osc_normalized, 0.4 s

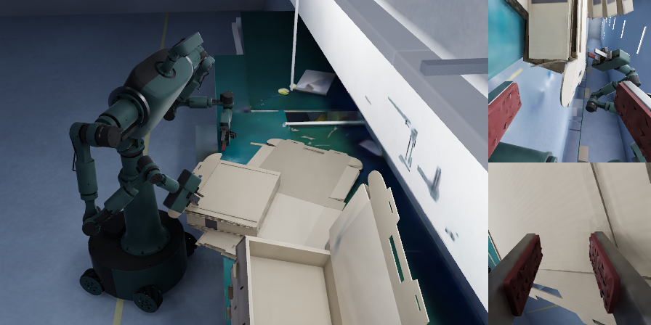R 258 -200 129, 26 62 -75, -31 -68 -67, 29. L 182 251 103, 28 -95 -17, 6 -16 99, 57. Camera 910 -1477 1277, -28 78 -56, 94 34 0

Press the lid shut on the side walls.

[0.007, -0.037, 0.122, -0.002, 0.004, 0.000, 0.21, 0.004, 0.052, 0.066, 0.001, -0.001, -0.007, -0.41]
